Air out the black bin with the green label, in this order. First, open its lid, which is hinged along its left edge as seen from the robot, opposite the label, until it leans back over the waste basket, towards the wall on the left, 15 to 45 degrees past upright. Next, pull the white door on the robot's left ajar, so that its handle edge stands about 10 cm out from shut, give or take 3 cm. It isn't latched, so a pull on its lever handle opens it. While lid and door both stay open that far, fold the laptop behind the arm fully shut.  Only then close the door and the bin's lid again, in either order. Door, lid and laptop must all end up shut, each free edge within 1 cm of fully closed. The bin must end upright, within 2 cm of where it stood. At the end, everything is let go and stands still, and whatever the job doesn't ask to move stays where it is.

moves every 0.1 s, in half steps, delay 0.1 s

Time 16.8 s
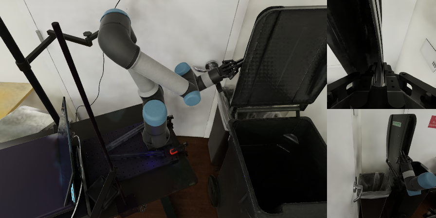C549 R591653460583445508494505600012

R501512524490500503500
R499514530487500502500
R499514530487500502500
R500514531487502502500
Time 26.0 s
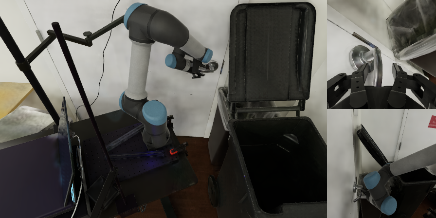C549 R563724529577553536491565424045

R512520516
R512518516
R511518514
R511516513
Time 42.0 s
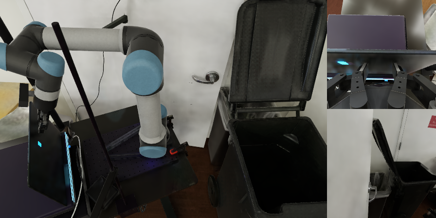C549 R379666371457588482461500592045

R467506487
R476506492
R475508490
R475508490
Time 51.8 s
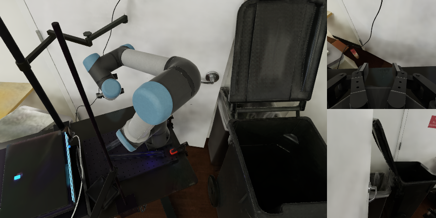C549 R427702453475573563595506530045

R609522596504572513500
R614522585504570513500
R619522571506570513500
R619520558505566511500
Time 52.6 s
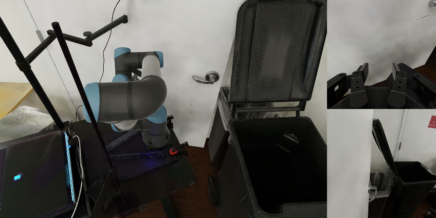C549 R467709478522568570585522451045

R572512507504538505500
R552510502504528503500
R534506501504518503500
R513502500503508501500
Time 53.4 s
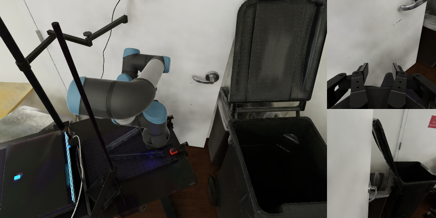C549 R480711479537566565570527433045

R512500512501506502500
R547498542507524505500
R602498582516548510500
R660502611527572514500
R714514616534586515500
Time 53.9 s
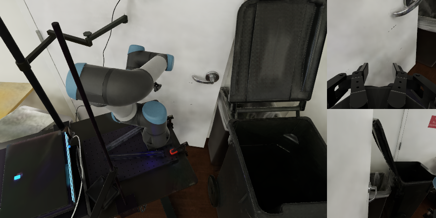C549 R491711488546564561555534423045

R750528599538594515500
R765544565538592510500
R751550532537582507500
R708550504530566503500
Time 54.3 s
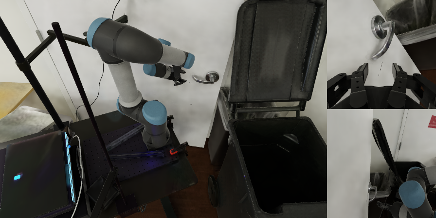C549 R535716504571557542505555417045

R639534493521544501500
R564516494509520500500
R520502499504506498500
R503500501
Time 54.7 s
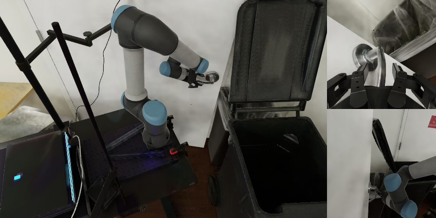C549 R557722504580553529484564425045

hold
hold
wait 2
R505508506
R512516512
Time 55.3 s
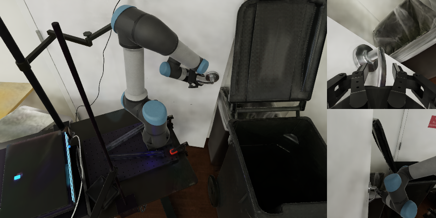C549 R558722504580552529484565426045

R514518515
R515518517
R515520517
R514520515
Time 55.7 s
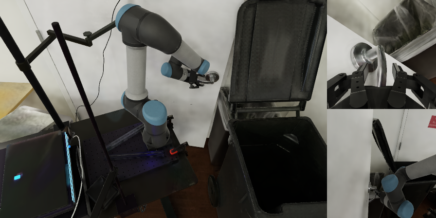C549 R560725506580553529484565426045

R515518517
R514516520
R514514520
R509510518500498500500
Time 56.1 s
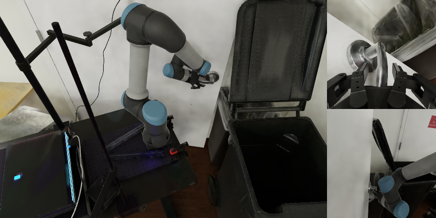C549 R562729509580553529484565426045

R507502514
R504500513
R504498513
R502500514
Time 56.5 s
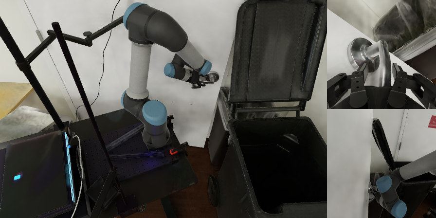C549 R564730511580553529485565425045

R502500517500498500500
R502500519
R504498522500496500500
R504498527
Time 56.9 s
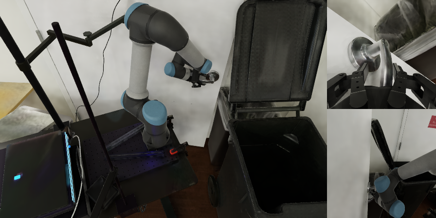C549 R564730513580553530485565425045

R506498530500496500500
R506498535
R506498535500496500500
R504498536500496500500
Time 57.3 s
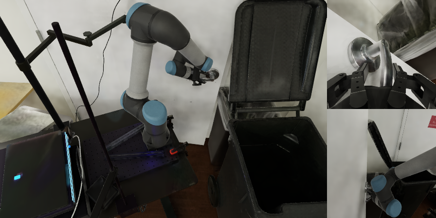C549 R565730518579553531486565425045

R503500534500494500500
R504500536
R503500534
R504500536500496500500
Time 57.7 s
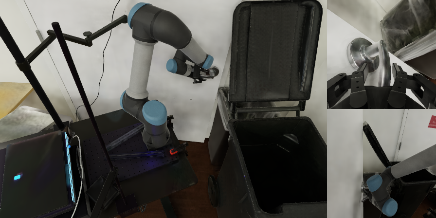C549 R566730524578553533488565425045

R503500534
R503500534500494500500
R503500534
R503500534
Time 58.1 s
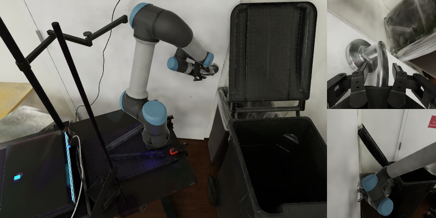C549 R567730530578553535490565425045

R502500532500496500500
R502500528
R502500523
R502500521
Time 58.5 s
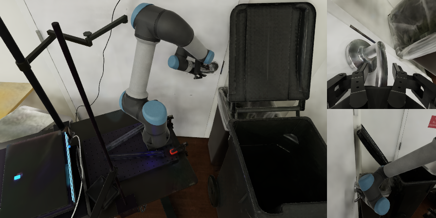C549 R567730535577553537492565424045

R502500517
R500500513500498500500
R501500511
R499500507
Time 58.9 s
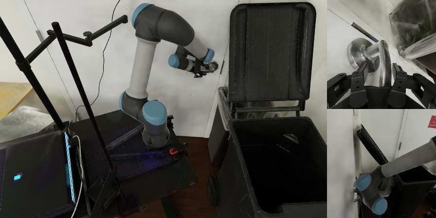C549 R568730538576553537492565424045

R496496497
R493492490
R490488485
R493490490
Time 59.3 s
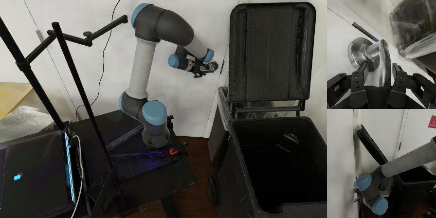C549 R567729538576553537492565424045

R491488486
R489484483
R486478476
R486476476
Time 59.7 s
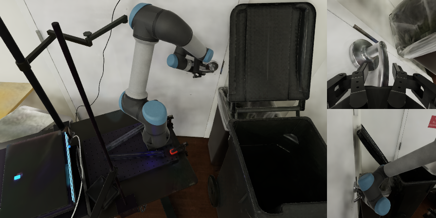C549 R565727535576553537492565424045

R486478476
R489482481
R495490489
R500494496
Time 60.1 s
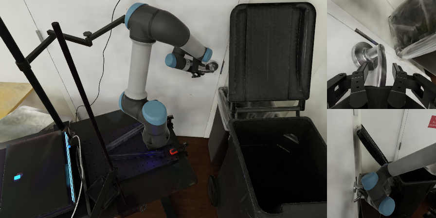C549 R563724532576553537492565424045

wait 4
R502498499503500501500
R508492498513504498500
R519484498528510498500
R530472497543516497500
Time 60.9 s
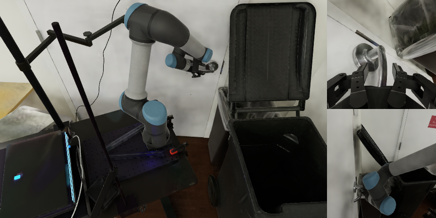C549 R563723531577551539492568427045

R539462492556520497500
R543450488567522496500
R547438482575522495500
R544426476581520494500
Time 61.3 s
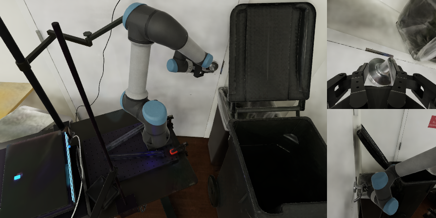C549 R570715530583534544486589457045

R542416467587518491500
R535408458591514491500
R530404452590510490500
R520400446587504487500
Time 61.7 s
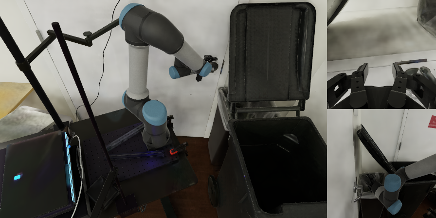C549 R577700524589505546489599511045

R510402442582500485500
R500404440575496486500
R493412444566494486500
R489422445557492486500
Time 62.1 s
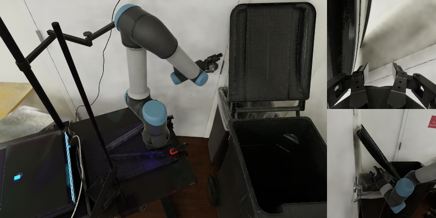C549 R579683513588475541497582557045

R486436453547492486500
R487452464535492490500
R491470478522494494500
R496488491510498497500
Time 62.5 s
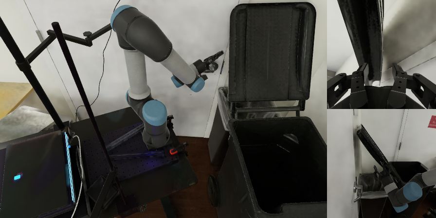C549 R577672506583458535499563578045

R499496498
hold
hold
hold
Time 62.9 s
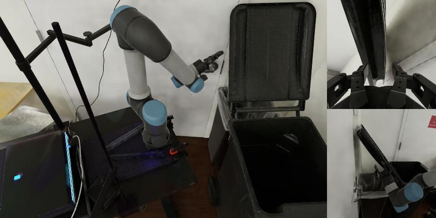C549 R577671505583456534499561579045

hold
R508506498500500500479
R514512498499500498479
R521518497499500498481
R521520497
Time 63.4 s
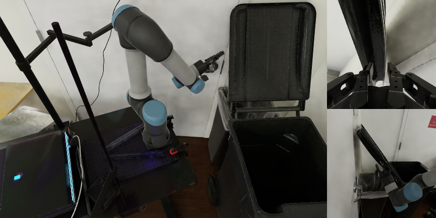C549 R578672505583456534500561579028

R520522495498500501500
R520520495
R520520495
R521520497498500501500
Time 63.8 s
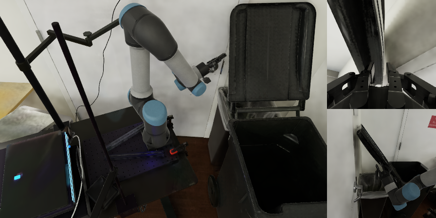C549 R582675504583456535500562579024

R525514497
R529506499
R530500501
R527500500
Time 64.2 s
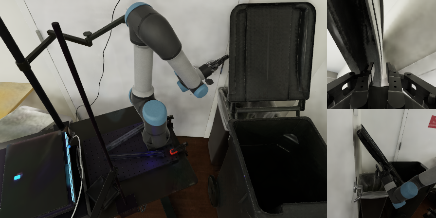C549 R586677503583456535500562578024

R520500499
R513500496
R506496495500500500494
R505494491503500501494
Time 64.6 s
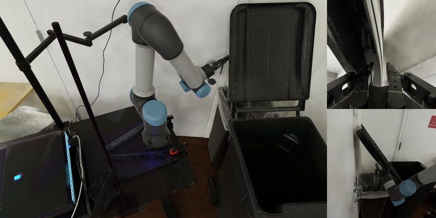C549 R589677503583456535500562578024

R502490490504500500489
R502490486505500502494
R502484481507500501495
R502480477510500502500
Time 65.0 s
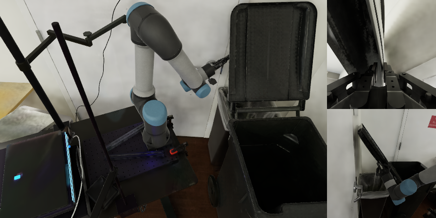C549 R589675502583456534499560580012

R502478472512500501500
R501478470512500501500
R501478470512500501500
R501480470512498503500
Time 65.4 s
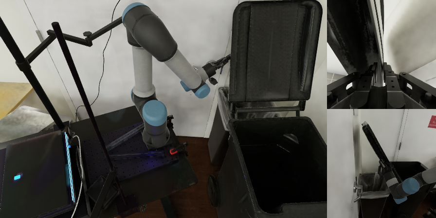C549 R590671497583454532499555584012

R501480470512498503500
R503480470513500500500
R502482472512500501500
R502482472512500501500
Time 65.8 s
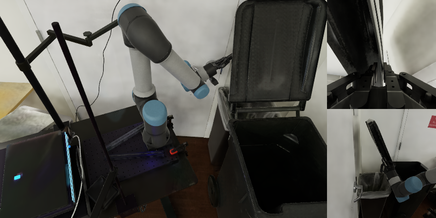C549 R590668493583452529497548587012

R501482470512500501500
R502482468512500501500
R501482466512500501500
R501482466512500501500
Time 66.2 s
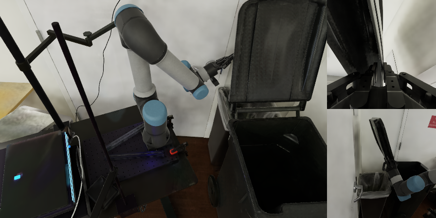C549 R590664488583451526496542591012

R502484468513500500500
R502486472512500501500
R502488472512500501500
R501488470512500501500
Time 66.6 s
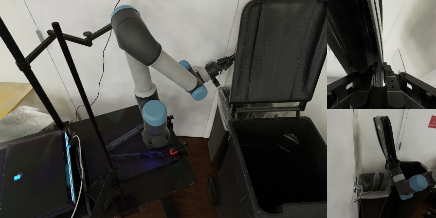C549 R590662483583449523496535594012

R501488466512500501500
R500488464512500501500
R501488466512500501500
R501488466513500500500
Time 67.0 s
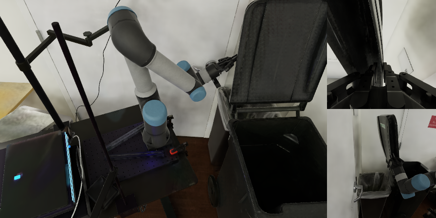C549 R591659478583448520495528596012

R502490472512500501500
R501492470512500501500
R501492470510500502500
R502492463512500501500
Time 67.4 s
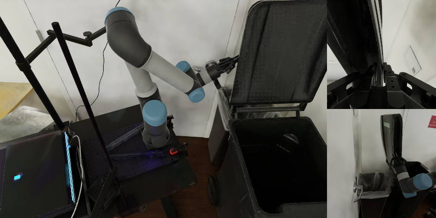C549 R591657473583447516495521598012

R503492465512500501500
R502494463513500500500
R501492466513500500500
R499496471510500502500
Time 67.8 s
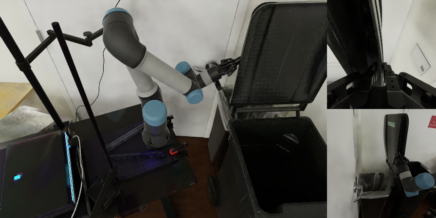C549 R591655467583446512494514599012

R500496473510500502500
R501498470510500502500
R503496465513500500500
R502498463513500500500
